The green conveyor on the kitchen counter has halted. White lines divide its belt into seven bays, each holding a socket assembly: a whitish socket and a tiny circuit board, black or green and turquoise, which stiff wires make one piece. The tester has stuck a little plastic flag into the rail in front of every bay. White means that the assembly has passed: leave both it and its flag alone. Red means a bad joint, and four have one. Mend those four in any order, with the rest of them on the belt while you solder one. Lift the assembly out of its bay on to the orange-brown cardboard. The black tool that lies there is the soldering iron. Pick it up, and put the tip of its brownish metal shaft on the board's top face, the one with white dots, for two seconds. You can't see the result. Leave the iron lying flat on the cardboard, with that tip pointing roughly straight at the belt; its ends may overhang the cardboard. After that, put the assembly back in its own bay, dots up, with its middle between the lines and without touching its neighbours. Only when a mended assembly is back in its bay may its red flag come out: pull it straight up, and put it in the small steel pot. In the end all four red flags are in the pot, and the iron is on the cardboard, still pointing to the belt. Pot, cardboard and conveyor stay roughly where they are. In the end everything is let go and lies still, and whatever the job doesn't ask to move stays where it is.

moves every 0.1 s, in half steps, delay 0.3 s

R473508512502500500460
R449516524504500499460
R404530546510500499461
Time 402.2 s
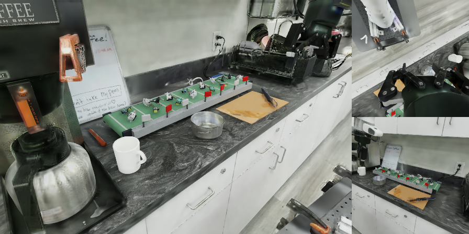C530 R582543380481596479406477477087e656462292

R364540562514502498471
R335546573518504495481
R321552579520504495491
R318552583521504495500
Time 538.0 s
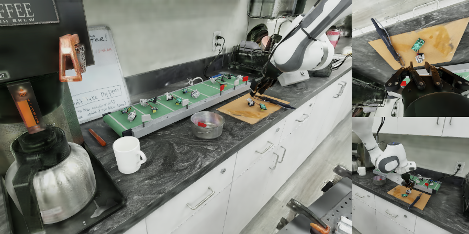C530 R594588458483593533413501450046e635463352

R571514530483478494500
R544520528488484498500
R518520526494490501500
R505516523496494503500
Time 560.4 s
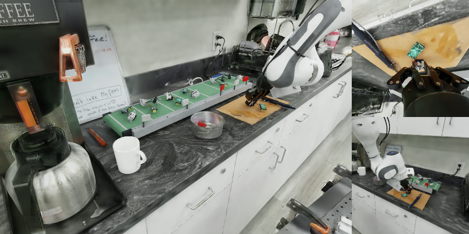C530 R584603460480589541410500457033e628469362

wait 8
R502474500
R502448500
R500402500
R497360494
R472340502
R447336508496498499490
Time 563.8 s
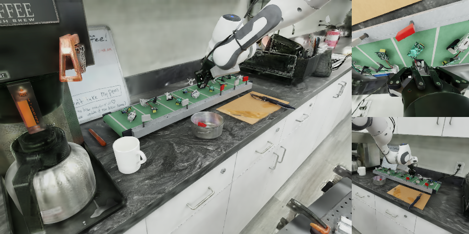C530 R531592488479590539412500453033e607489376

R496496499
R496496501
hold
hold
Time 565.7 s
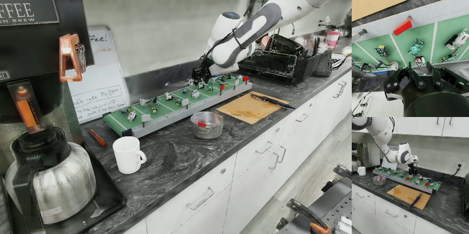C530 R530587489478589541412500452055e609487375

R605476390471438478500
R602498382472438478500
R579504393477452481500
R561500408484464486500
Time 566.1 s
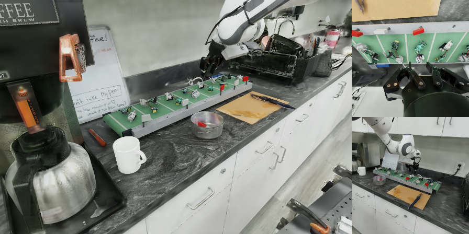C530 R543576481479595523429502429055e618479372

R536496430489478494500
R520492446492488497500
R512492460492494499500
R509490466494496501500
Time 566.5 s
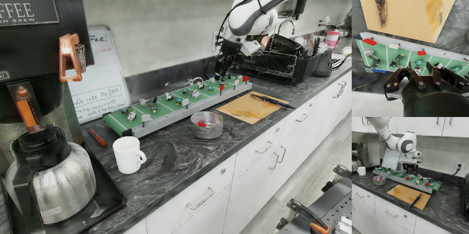C530 R551578472483597515442502418055e623475369

R508490471494496501500
R508490473494496501500
R507490477
R506492485
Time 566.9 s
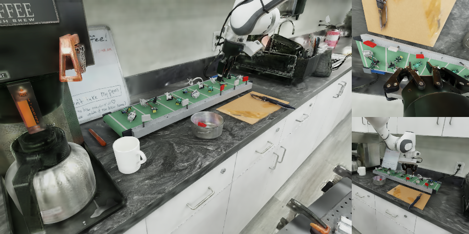C530 R551578470483598514443502418055e623474367

R503496492
hold
hold
R499504504
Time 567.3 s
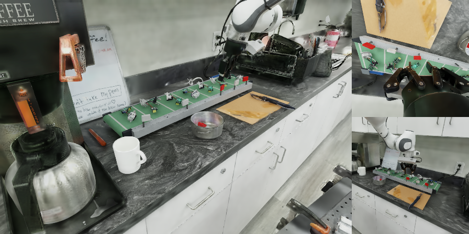C530 R552576467483598511445500417055e624472366

R499502504
R497502505
R497502505
R497502505
R497502505
R497502505
R497502505
R497502505
R497502505
R497502505
R497502505
R497500505
R497500505
R497500505
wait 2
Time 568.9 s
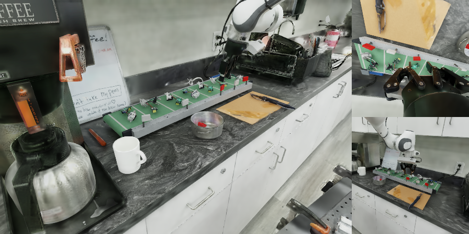C530 R553577467483598511444500417055e624472366

hold
hold
hold
R500514502
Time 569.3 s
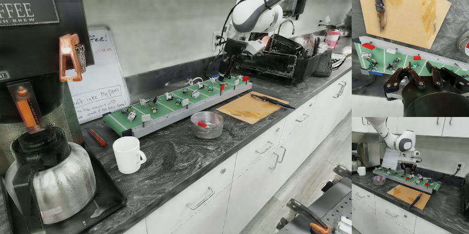C530 R552577468483598511444500417055e624473366

R501530504
R499550504
R499564506
R501562506
R505554505
R509532505
R511516504
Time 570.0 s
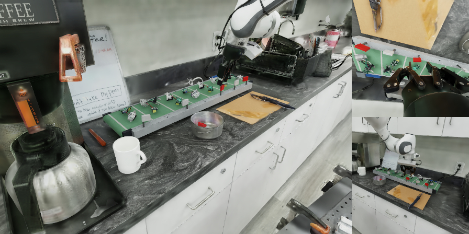C530 R551584468482598510444498417055e623475369

R513504504506500497500
R513500504506500497500
R513500504505500495460
R514500502503500495460
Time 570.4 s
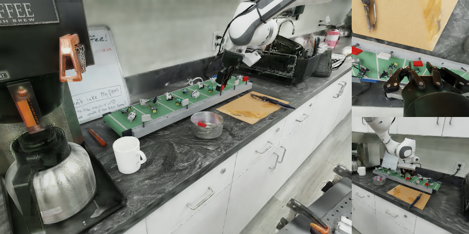C530 R550588468481598509444497417055e623477371

R512500500503500495460
R510500497504500497460
R505498495502500498468
R507498495502500498469
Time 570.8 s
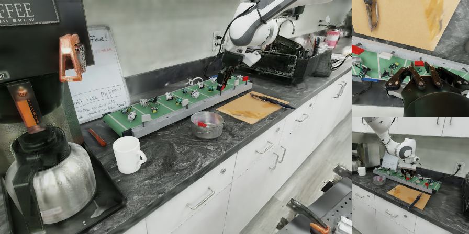C530 R551588469482598511445499417032e623477371

R507500495500502498469
R505500495500502498469
R505500495
R506500497
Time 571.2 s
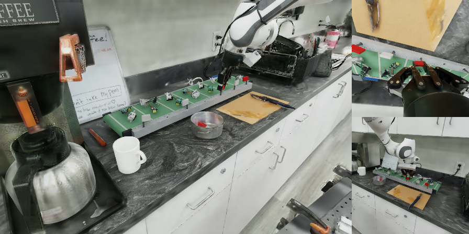C530 R551588469482598512445500416031e622477371

R506500497
R506500497
R506500497
R506500497
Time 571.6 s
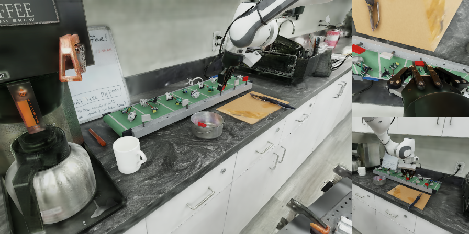C530 R551588469482598512445500417031e622477371

R506500497
R506500497
R506500497
R506500497
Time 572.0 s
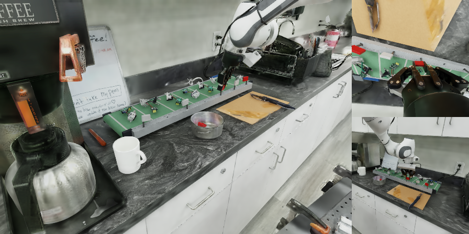C530 R551588468483598512444500417031e623476369

R506500499
R506500499
R506474499
R506448499
R508408475497500496490
R509378452495502495490
R507396398488504490490
R501430352486508486490
R472466320481510483490
R446490308477512479490
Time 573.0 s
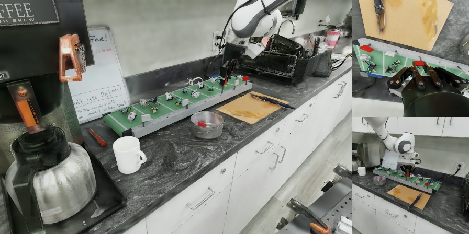C530 R555574462489599510443502418031e623470361

R413496319476512477490
R391496336476512475490
R376496354476512475490
R363496366474512475490
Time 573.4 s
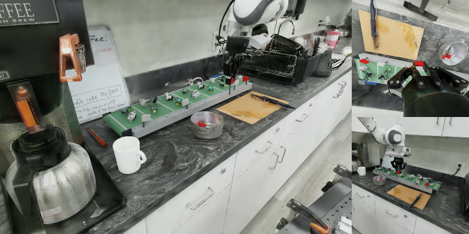C530 R550572434503600499438501422031e621464350

R365528392475512479490
R368564414475510481490
R398600454478508487490
R425618483479506493490
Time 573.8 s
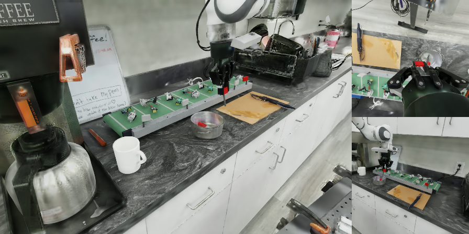C530 R538571413517598490433503425031e615466349

R446604504484504498490
R455582513488504502490
R454546515493502505490
R449520509495500509490
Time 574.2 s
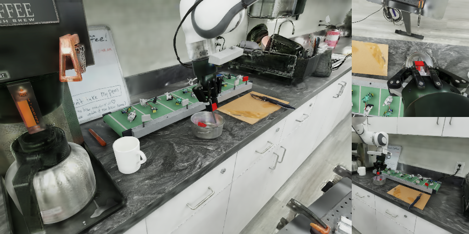C530 R531586405525595481431504428031e608472356

R449506508497500508490
R450500505499498508490
R452502505497498508490
R456504502497498508490
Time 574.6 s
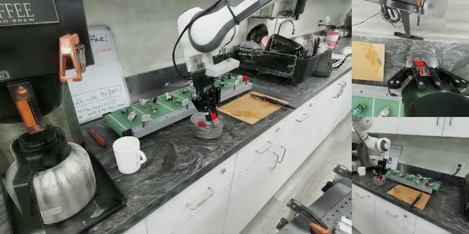C530 R532591406526594479430503428031e605476361

R462506504497500508490
R470506502497500507490
R480504501
R488500500
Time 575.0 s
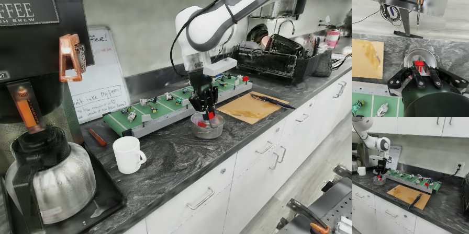C530 R528591407524595480431502428031e604477361

R495498497
R501496496
R503496495
R503496495
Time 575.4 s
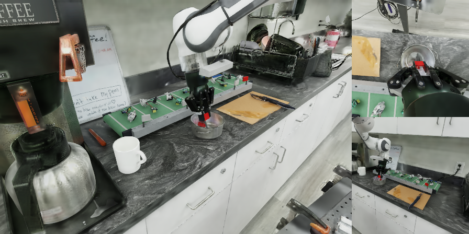C530 R525592407523595479431501428031e603479363

R505496495
R506496497
R506496497
R506498497
R506498497
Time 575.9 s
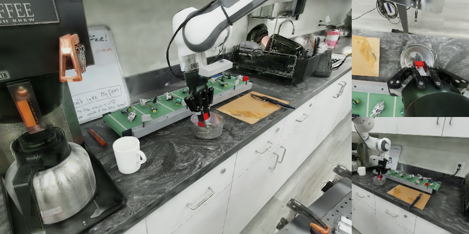C530 R525592407522595478430500428031e603479363

R506498497
R506498497
R506498497
R506498497
R504498499
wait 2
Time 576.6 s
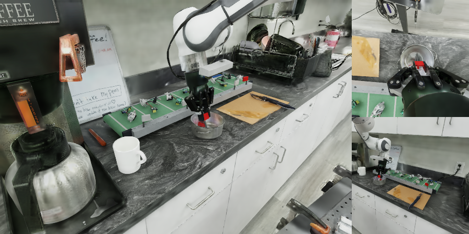C530 R525591407522595478430500428031e604479363

hold
hold
hold
R498500500500500500519
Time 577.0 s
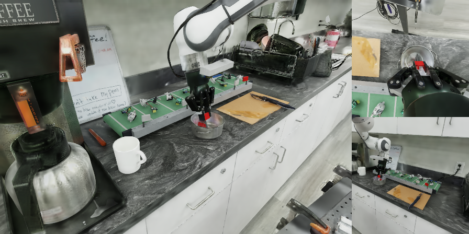C530 R526591407522595478431500428031e604478363

R498500500500500500519
R498500500500500500519
R498500500500500500511
hold
hold
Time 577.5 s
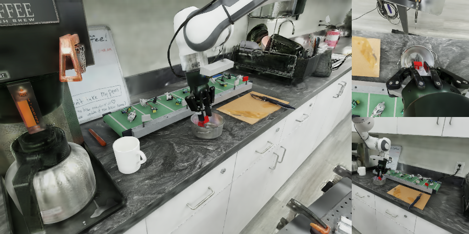C530 R526591407522595478431500428047e604478363

R498472500
R498446500
R511408523505498503510
R524378543507496505510
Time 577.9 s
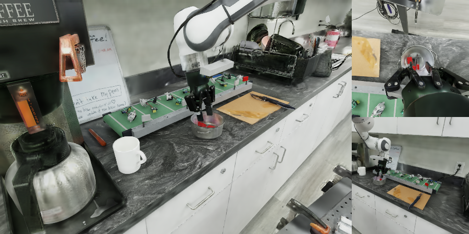C530 R526590407522595478431500428049e605477362

R551396586509494509508
R572426617512494512500
R585464639512494514500
R588492649512492516500
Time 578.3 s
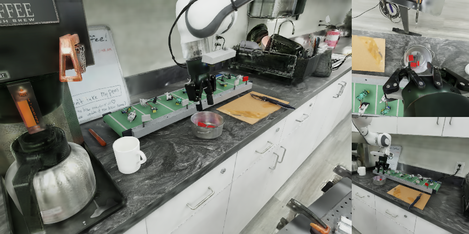C530 R528576414518597484432500426059e609474359

R585508651515492518500
R582510648517490520500
R578508646519488521500
R576506645519488521500
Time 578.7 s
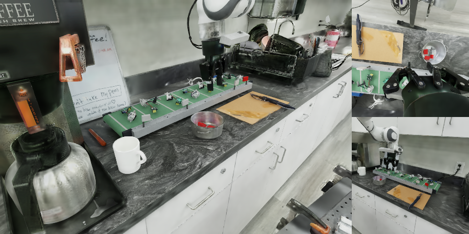C530 R542572438509599491435499424059e615471360

R574506645518488524500
R572508647518488524500
R569510652516488524500
R565512656516488524500
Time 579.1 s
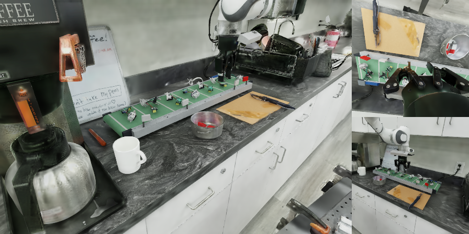C530 R554571458499600501438500421059e621472363

R560516661514490524500
R558520665513490522500
R556530666511490521500
R552538664509490521500
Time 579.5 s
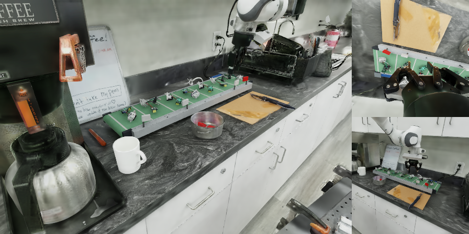C530 R567571479487599510442501418059e627475369

R542542649509492517500
R534544635506494515500
R519540604503494510500
R508534582501496508500
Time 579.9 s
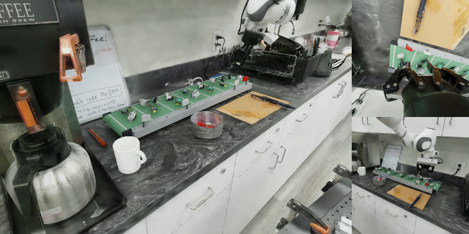C530 R580573502478596516446501416059e631485380

R497524551497496505500
R492518531
R490514518
R489512510
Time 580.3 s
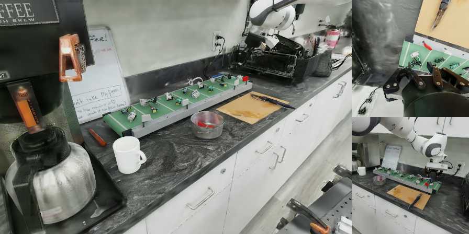C530 R583576512474595518446502416059e633492387

R491514505
R491516505
R493514507
R497510507
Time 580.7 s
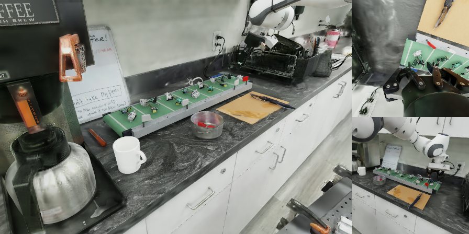C530 R583576514474595517447501415059e633496389

R499504506
R503498504
R502496500
R502496498
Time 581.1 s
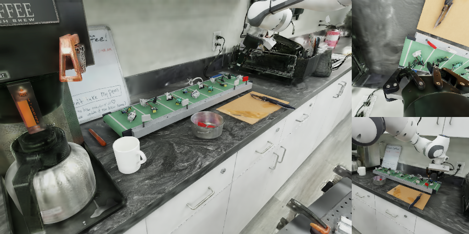C530 R582579514473595515448499415059e632498390

R501498496
R501498496
R501498496
R501498496
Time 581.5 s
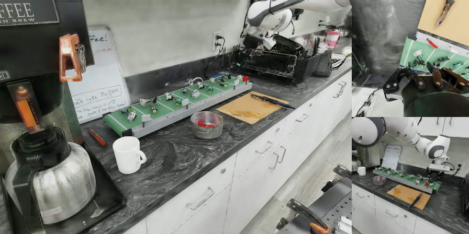C530 R582578515473595516448499415059e632498390

R503498495
R503498495
R503498495
R503498495
R503498495
R503498495
R503500495
R503500495
R503502495
R504502497
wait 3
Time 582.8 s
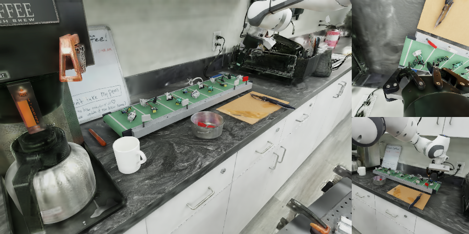C530 R582578514473595515448499415059e632498390

hold
hold
hold
hold
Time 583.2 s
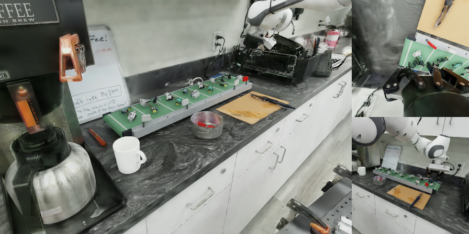C530 R582578514474595515448499415059e632498390

R500518502
R502536500
R502558502
R503574504502498500500
R501572508
R497564510
R496542515
R496524515
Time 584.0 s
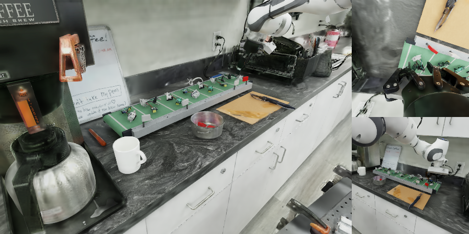C530 R583586512474596514448498415059e632498390

R494512517
R496508517
R496508515
R496508515
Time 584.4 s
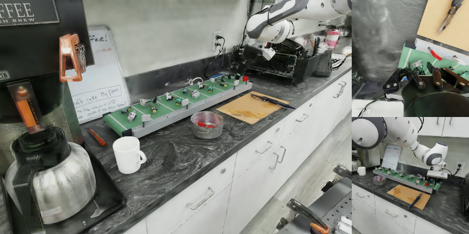C530 R583591512474596514448498415059e632500391

R496508513504498501460
R496508511502500502460
R495506509502500502460
R497502507500500502460
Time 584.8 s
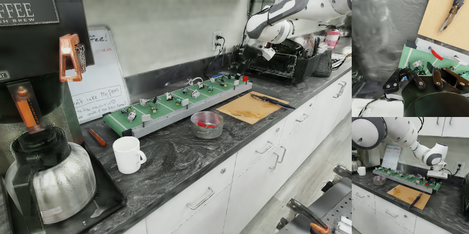C530 R583591513474595515448499414056e632500391

R497498505500500502463
R497498505500500502464
R496498503500500500464
R496498501
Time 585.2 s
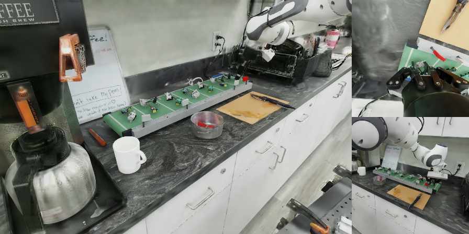C530 R583592514474595515448500414037e632501392

R496498501
hold
hold
hold
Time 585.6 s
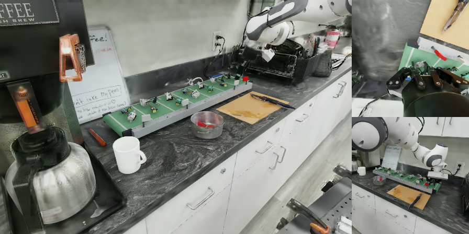C530 R583592514473595516448500414037e632502392

hold
R501500496
R501500496
R501500496
R501500496
R501500496
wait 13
R502472498
R502444500
R505406477500510500490
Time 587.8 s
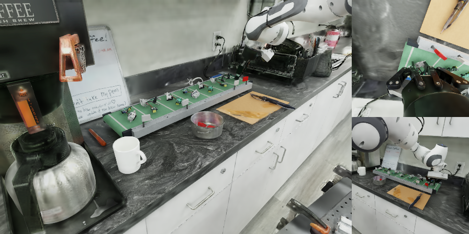C530 R582592514474595515449500414037e632501392

R506378457502518502490
R509400408502534502490
R510438404500530502490
R517472366500544502490
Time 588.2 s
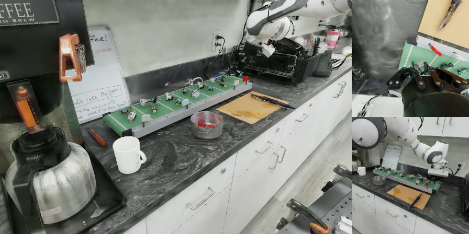C530 R582580513475595517444500417037e632494387

R526496347500558502490
R531504328502570502490
R532500315502576502490
R529494310504580501490
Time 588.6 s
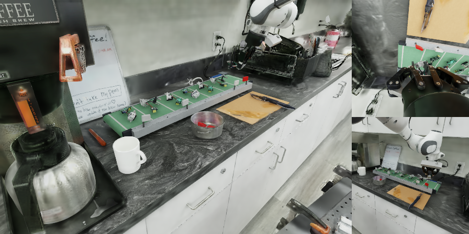C530 R582574500479596520430500428037e632481376

R530490306506580501490
R532490305506580501490
R530522320508572503490
R527556336508564503490
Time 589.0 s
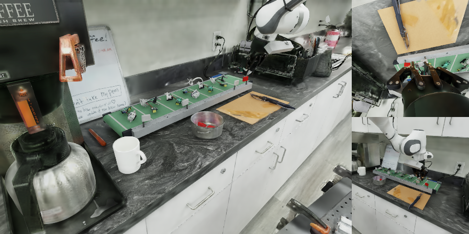C530 R585576476489596525408499461037e630467359

R519590384508540503490
R510612428507522505490
R502604469505508505490
R495590497505504507490
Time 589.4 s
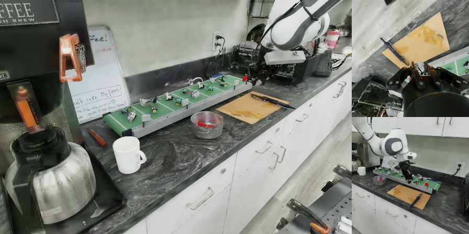C530 R588582451500596529400502494037e630461344

R490568512503500508490
R484550514503498506490
R482536515505498505490
R480526517505498505490
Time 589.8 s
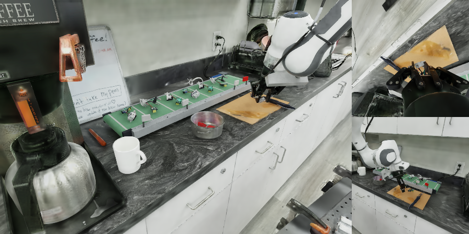C530 R591597445501596529400502499037e629462347

R480516517505498505490
R480510517505498505490
R481504519505496505490
R483502519505496503490
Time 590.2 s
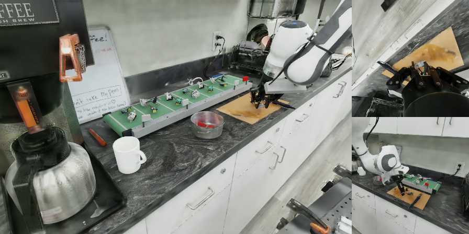C530 R591601445501596529400501499037e628463351

R483502519505496503490
R483502519503496504490
R484504514
R489504510
